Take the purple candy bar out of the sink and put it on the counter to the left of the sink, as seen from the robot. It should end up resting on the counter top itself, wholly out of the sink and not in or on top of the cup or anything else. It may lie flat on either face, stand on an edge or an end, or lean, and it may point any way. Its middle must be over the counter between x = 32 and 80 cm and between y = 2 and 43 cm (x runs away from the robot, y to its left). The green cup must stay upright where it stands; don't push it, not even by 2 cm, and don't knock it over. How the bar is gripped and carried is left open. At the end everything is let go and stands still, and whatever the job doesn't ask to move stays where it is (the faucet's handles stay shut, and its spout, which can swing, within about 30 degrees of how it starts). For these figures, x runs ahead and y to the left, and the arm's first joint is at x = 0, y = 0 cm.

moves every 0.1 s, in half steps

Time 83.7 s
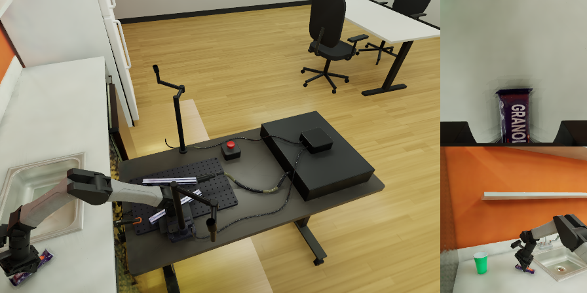C545 R328756337472588462420500560032

R515492479494496498500
R514492481496496499500
R515492479495496496500
R515494479495496496500
R514492481496496499500
R515492479494496498500
R512492484495496496500
R507490490495496496500
R507488490494496498514
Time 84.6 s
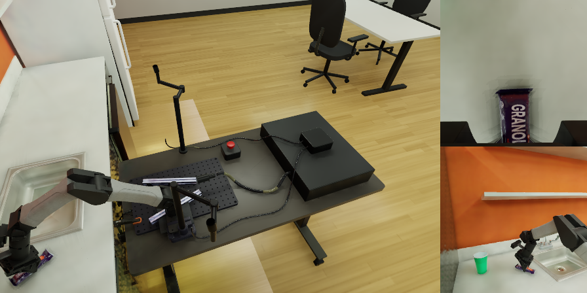C545 R328756337472588463420500560034

R508486489494496498507
R511480488495496496538
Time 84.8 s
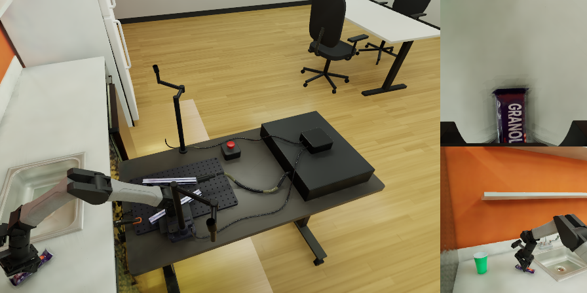C545 R327756338470588463420498560048

R518474486494496495530
R519462487494494495520
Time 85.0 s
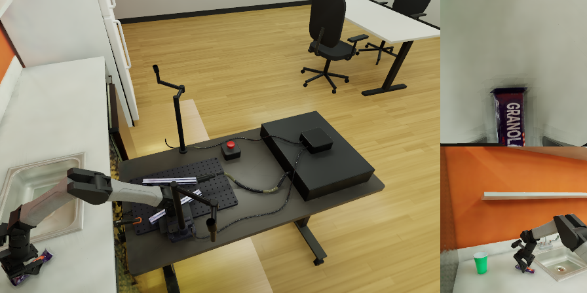C545 R327756339470588464420498560074

R524452488492494494500
R524430490491494496500
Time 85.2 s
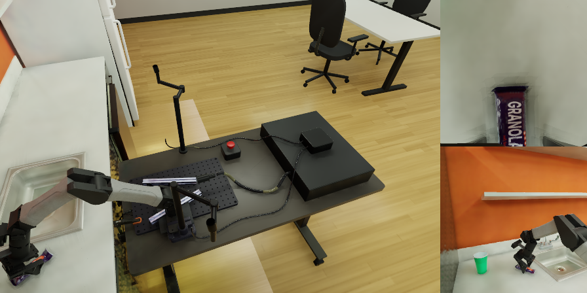C545 R328756339472589464420499560074

R522408494491494499500
R518384496490496503500
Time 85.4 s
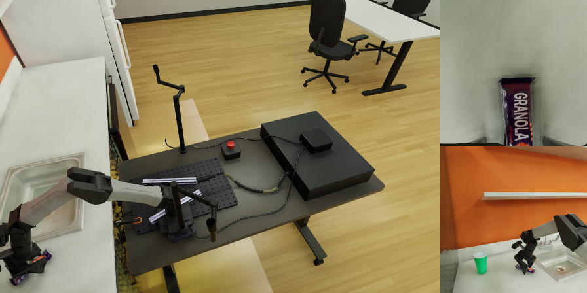C545 R332756340478591466420503560073

R508360496489496509500
R493346493484496516500
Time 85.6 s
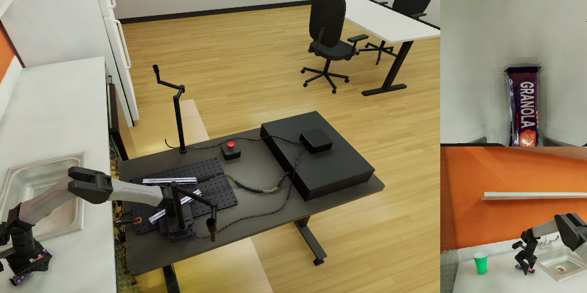C545 R334754341481593467420505560073

R484338488483496520500
R482352487482496522500
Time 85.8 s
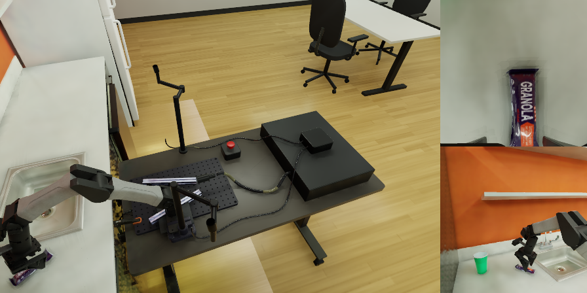C545 R334748341480592466420504559073

R485372489483496520500
R489394492486496517500
